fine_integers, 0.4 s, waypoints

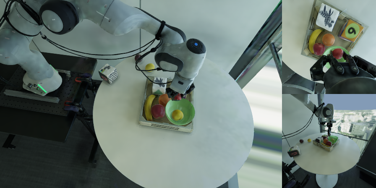R 751 -24 130, 0 0 -100, 91 40 0, 46. Camera 638 -479 874, -8 51 -86, 99 17 1
75074,-2410,13005,-17131,-26291,6,4551

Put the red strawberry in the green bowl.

77083,-4703,10069,-16660,-26593,4,557
